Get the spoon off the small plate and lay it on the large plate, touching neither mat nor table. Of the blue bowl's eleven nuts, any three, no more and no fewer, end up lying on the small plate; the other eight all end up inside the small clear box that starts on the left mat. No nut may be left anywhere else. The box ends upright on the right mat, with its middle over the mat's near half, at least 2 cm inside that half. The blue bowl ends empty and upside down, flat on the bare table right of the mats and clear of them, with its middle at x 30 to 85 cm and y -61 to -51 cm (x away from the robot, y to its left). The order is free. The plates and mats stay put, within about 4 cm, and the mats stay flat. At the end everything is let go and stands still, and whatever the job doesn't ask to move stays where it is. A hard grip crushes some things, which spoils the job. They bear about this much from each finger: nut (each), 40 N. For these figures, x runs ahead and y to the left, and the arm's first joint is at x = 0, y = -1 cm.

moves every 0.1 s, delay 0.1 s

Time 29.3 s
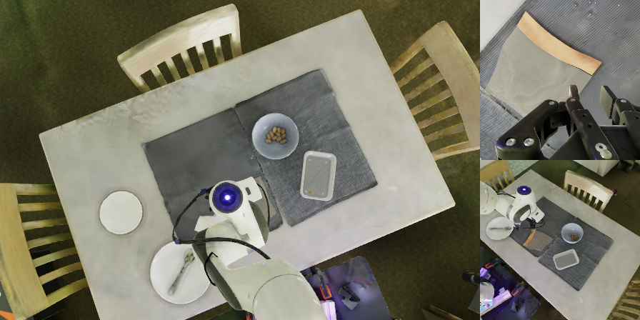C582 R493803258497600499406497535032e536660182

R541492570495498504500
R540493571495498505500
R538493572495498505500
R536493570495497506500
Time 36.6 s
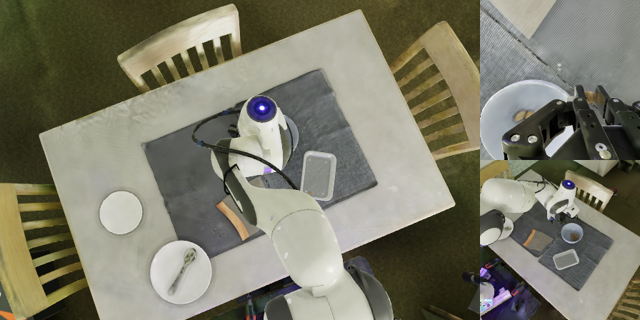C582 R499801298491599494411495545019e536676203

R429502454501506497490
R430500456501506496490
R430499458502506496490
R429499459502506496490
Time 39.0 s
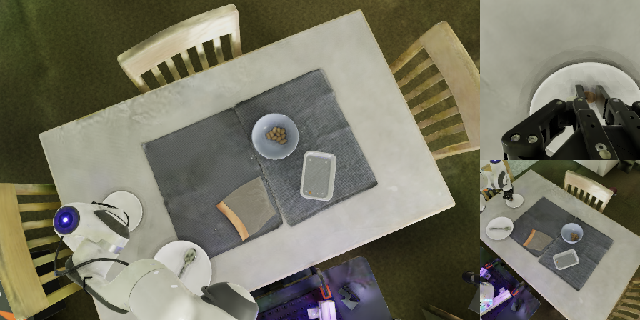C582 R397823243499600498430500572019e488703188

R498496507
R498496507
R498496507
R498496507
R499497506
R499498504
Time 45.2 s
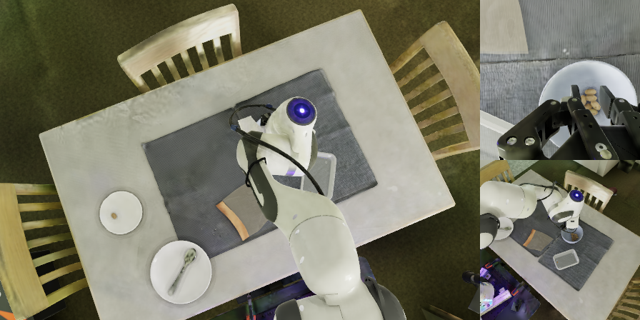C582 R524796305482598499469495595029e543673202

R512522528500503505500
R502522523500502504500
R497518520501501503500
R496511519502500503500
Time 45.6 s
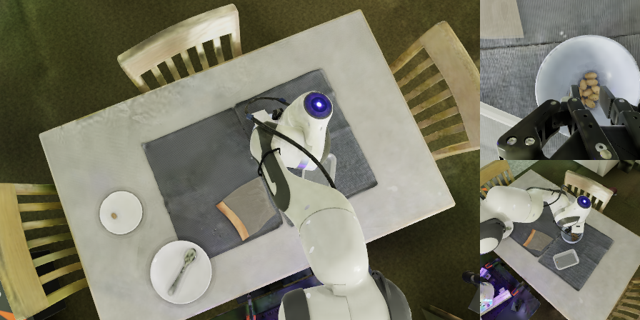C582 R528799307481598498471496596029e545675204

R496505519502500503500
R496503519503500503500
R496503519503500503500
R498504516
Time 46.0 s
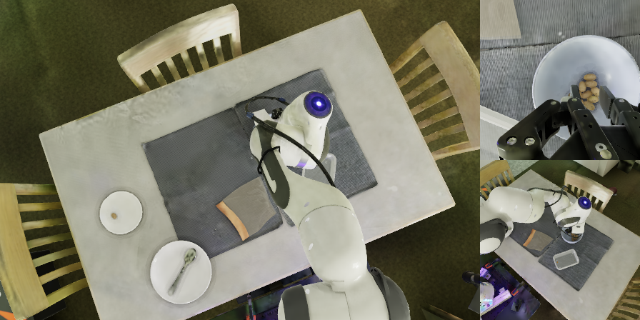C582 R527800308479598499471495596029e545677206

R500504513
R500503509
R500501504
hold
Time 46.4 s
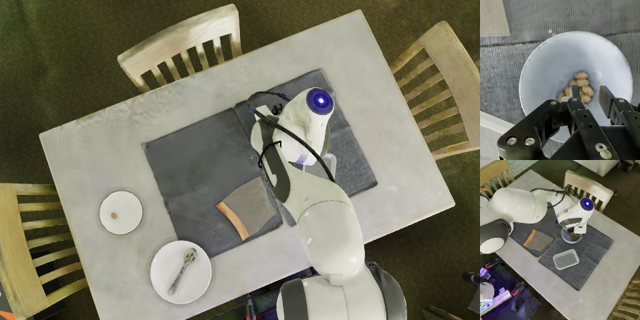C582 R527802312478598500471493596029e545679207

R499497499
R500497498
R501497497
R501498497
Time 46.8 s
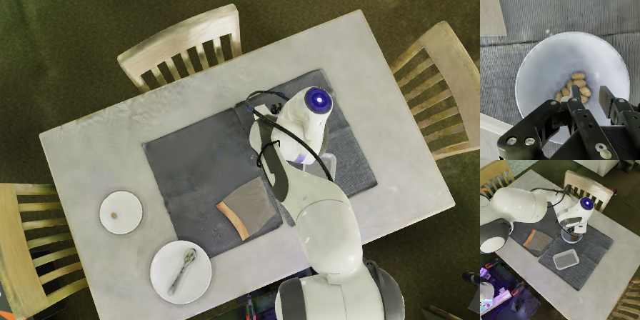C582 R527802312478598501471493595029e544679208

R501498497
R500498497
R500498497
R500498497
R500498497
R500498497
R500498497
R500498497
R500499496
R500500497
R500500497
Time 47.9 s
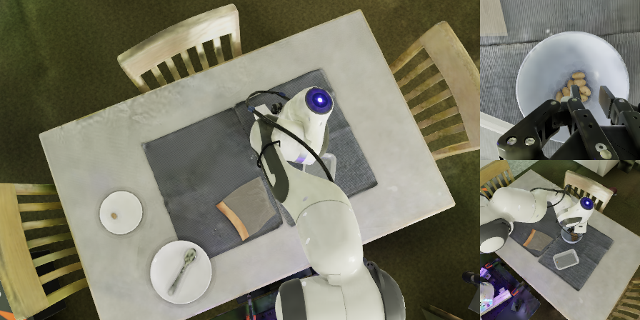C582 R527801312478598501471493595029e544679207

hold
hold
hold
hold
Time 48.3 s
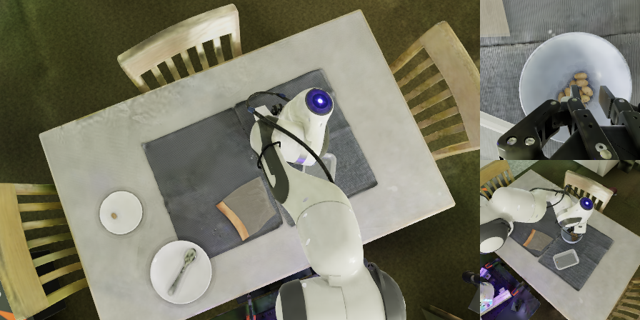C582 R527801311478598500471493596029e544679207

hold
R496509500501501497500
R493518500501501494500
R489530500502501492500
R489539500502501490500
R493540504502501490500
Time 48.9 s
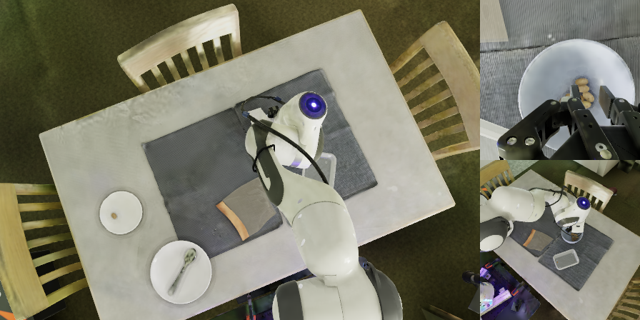C582 R524804310480598502472493596029e542679207

R498538507501500492500
R502535509501500494500
R505532510501500495500
R506527512501500496500
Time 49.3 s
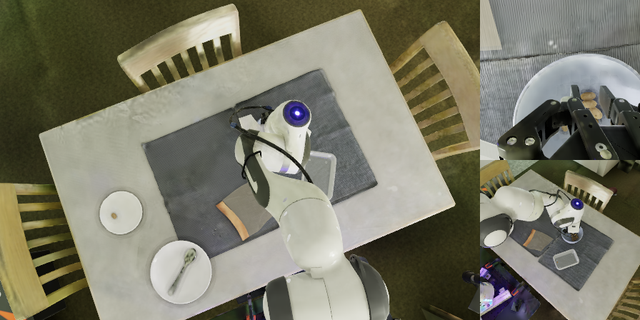C582 R521813309484599503472493596029e539682209

R505524512501500496500
R505521512500500496500
R505520512500500497500
R504516513501499497500
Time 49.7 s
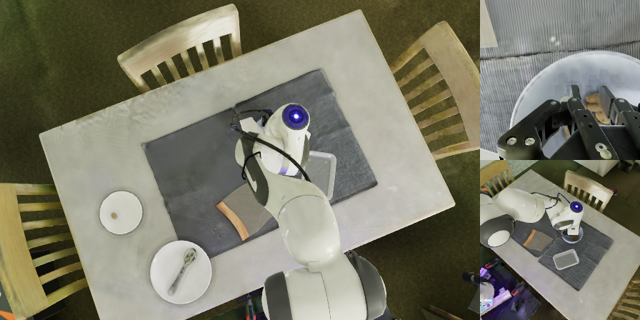C582 R522819308485599502472494596029e538685211

R504514513501499497500
R504511513501499497500
R503510513
R503509513
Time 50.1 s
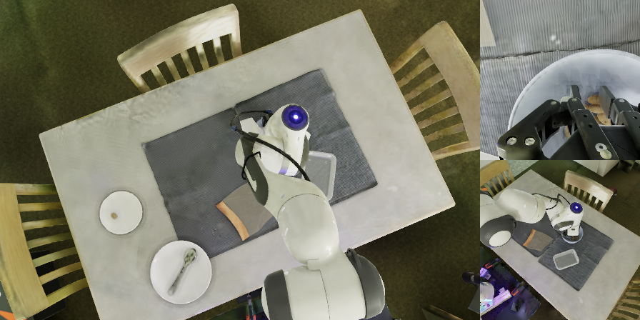C582 R522820309486599503473493596029e538686212

R503509512
R503509511
R502507509
R502504505
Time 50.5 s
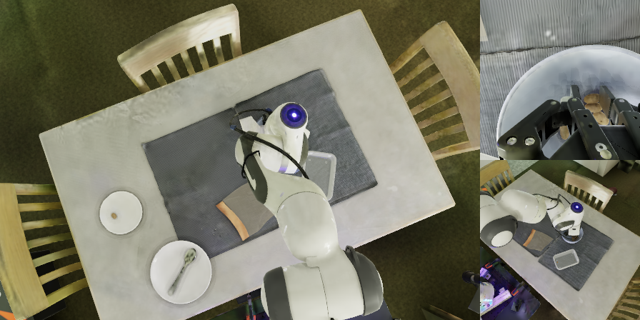C582 R523821311488599503471493596029e538688213

R501502502
hold
R500500497
R500500497
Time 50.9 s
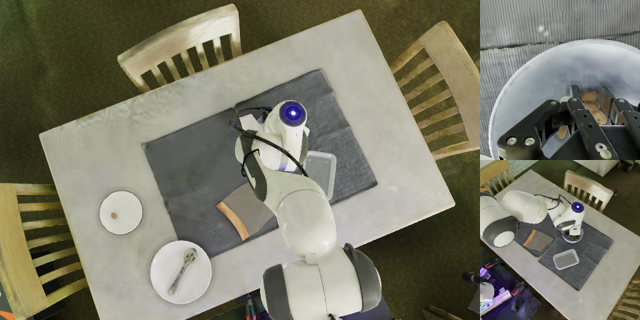C582 R523822312488599504472493596029e538689214

R500500497
R500500497
R500500497
R500500497
R500500497
R500500497
R500500497
R499500497
R499500497
R499500497
R499500498
R499500498
R499500498500500500472
R500500498500500500472
R500499498500500500474
R500500499500500500481
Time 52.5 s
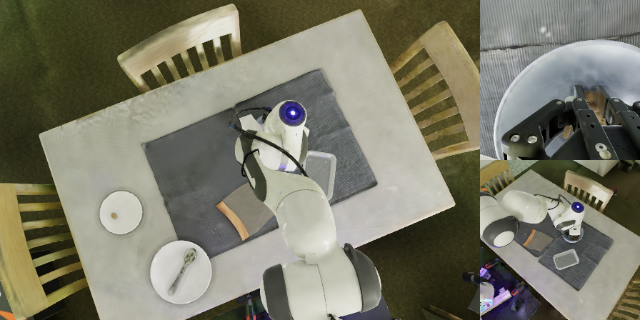C582 R523822312488599503471494596020e538689214

R500500499500500500481
R500499499500500500481
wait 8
R502487499
R504474499
R503453496
R501433495500499499490
